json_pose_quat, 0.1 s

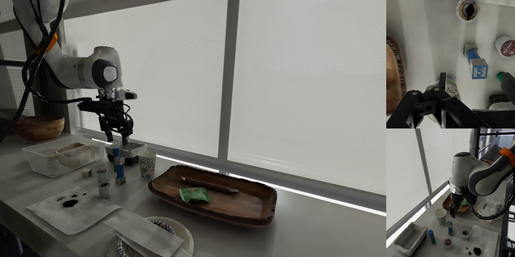R 508 174 201, 11 3 -99, -12 99 2, 72. Camera 0 -457 445, 84 48 -23, 50 -86 4
{"arm": {"position": [0.508, 0.174, 0.201], "rotation": [0.056, -0.061, 0.996, 0.013], "gripper": 0.072}}

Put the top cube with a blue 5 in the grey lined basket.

{"arm": {"position": [0.524, 0.190, 0.181], "rotation": [0.055, -0.065, 0.996, 0.008], "gripper": 0.067}}
